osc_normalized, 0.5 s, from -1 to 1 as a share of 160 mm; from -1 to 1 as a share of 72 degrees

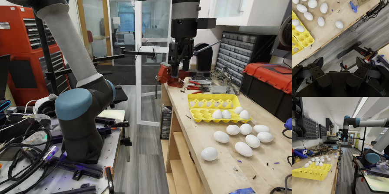R 358 18 310, 4 -2 -100, -59 -81 -1, 85. Camera 223 -465 455, 4 90 -44, 100 -4 2

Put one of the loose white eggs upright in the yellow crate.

[0.825, 0.279, -0.180, -0.039, -0.084, 0.335, -1.00]
